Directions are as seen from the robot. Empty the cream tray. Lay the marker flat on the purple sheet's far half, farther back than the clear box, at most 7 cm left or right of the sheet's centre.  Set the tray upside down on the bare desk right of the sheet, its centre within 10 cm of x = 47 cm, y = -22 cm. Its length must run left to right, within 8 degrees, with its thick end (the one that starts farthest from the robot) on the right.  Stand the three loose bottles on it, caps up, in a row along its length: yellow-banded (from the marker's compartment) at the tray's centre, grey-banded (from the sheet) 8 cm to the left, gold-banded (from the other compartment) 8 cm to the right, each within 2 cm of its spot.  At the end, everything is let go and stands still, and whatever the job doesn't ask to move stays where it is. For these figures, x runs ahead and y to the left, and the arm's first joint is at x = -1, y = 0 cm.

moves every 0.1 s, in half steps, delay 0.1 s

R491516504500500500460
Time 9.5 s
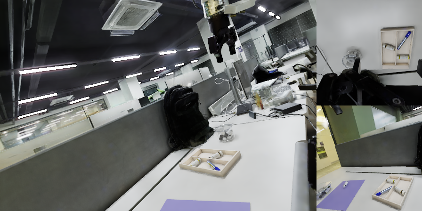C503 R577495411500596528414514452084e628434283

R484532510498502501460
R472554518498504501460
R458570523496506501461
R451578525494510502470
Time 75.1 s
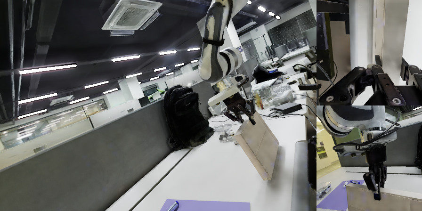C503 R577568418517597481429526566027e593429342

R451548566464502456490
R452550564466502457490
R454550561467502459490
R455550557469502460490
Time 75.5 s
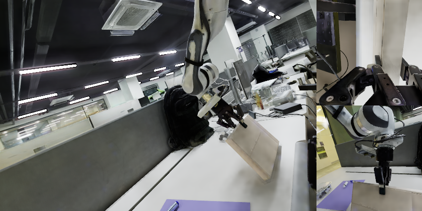C503 R572572424534587464436549559027e581440358

R458550552472502462490
R461550547474502463490
R463550542477502467490
R466548538480500470490
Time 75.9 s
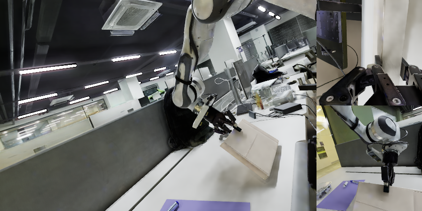C503 R568576429546575452445566550027e571455370

R468544535482500472490
R471540530485500475490
R472538526488500476490
R476534521491500480490
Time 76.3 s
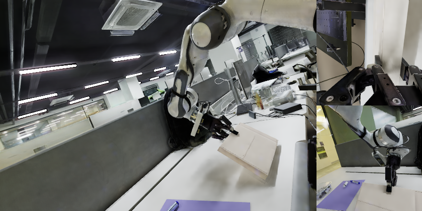C503 R565580432553565445452576543027e565469378

R477532516491500482490
R481528513494500485490
R482526511495500487490
R486522508497500488490
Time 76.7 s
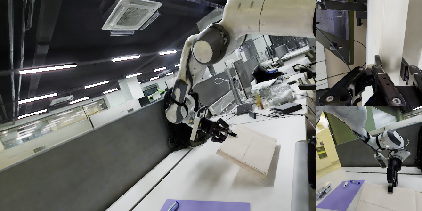C503 R564582434557559442456581539027e563479381

R487518505499500490490
R490516503500500492490
R490514503500500494490
R492512500500502494514
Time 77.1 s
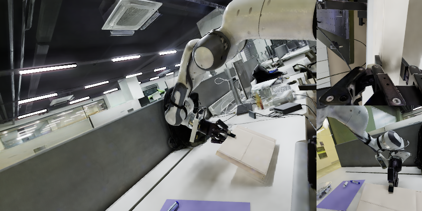C503 R563583435558557442458582538027e562483382

R493510498500502494507
R492518500501500496509
R491524504
R489532507500500500505
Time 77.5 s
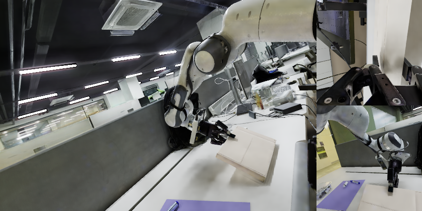C503 R562584435559556441460583539035e562486383

R487538507
R487544507500500500505
R487548507
R489550507501502502505
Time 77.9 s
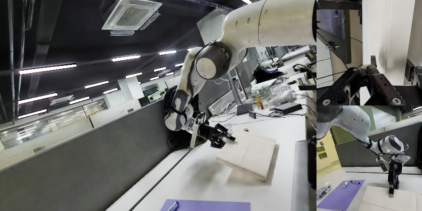C503 R561589436560555442460583538041e561491384

R489550505
R491546504501502502506
R490544503
R492540500499504504505
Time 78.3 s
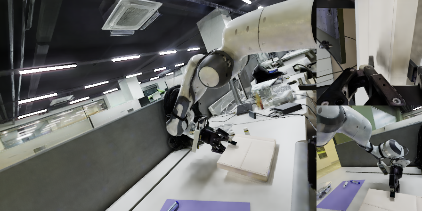C503 R561595437561555443460584538047e561498385

R492536500
R493530498499504504500
R493524498499504504500
R489518499502504506500
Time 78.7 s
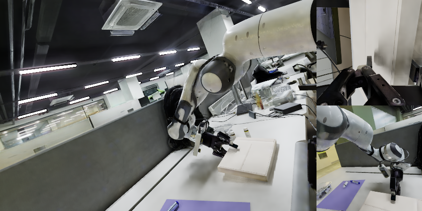C503 R561600437561555443461584538051e561502385

R486512502504506507500
R481510507507506511500
R474510513510504514500
R472512518513504519500
